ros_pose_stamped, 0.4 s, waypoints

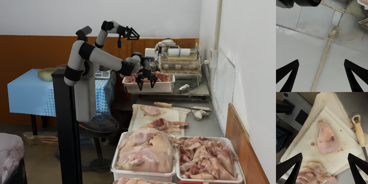R 339 210 174, -2 4 -100, 76 65 1, 89. L 274 257 498, 93 2 -37, -15 94 -32, 89. Camera 509 -1748 861, -11 93 -34, 99 12 0
right_pose: {position: {x: 0.3389, y: 0.2104, z: 0.1740}, orientation: {x: -0.420, y: -0.907, z: -0.015, w: 0.018}}
right_gripper: {position: 0.0894}
left_pose: {position: {x: 0.2741, y: 0.2571, z: 0.4978}, orientation: {x: -0.155, y: 0.814, z: -0.092, w: 0.552}}
left_gripper: {position: 0.0891}

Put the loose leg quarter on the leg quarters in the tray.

right_pose: {position: {x: 0.3375, y: 0.1977, z: 0.1551}, orientation: {x: -0.414, y: -0.909, z: 0.020, w: -0.041}}
right_gripper: {position: 0.0890}
